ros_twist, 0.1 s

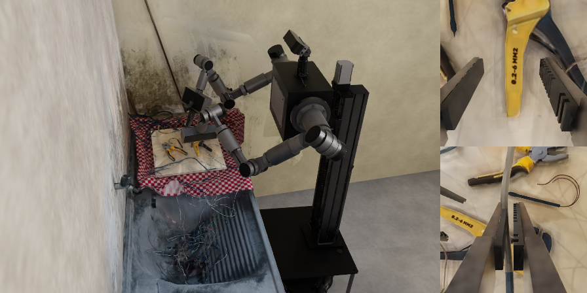R 471 -170 138, 35 23 -91, 54 -84 -1, 5. L 433 -104 76, 9 -57 -82, -99 -16 0, 41. Camera 497 1559 1202, -9 -82 -56, -99 10 0

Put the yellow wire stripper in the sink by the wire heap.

right_twist: {linear: {x: 0.000, y: 0.000, z: 0.000}, angular: {x: 0.00, y: 0.00, z: 0.00}}
right_gripper: {position: 0.000}
left_twist: {linear: {x: 0.002, y: -0.004, z: 0.003}, angular: {x: 0.00, y: 0.00, z: 0.00}}
left_gripper: {position: 0.040}
